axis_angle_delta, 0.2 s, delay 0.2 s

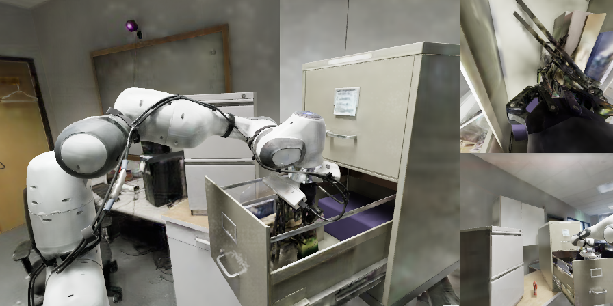R 480 -368 287, 21 8 -97, 49 85 18, 33. Camera -175 -548 681, 81 53 -25, 54 -84 -5

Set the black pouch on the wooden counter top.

position: 0.0 -0.1 -0.1; rotation: 0.44 0.84 -0.31 0.4; gripper: 3.3
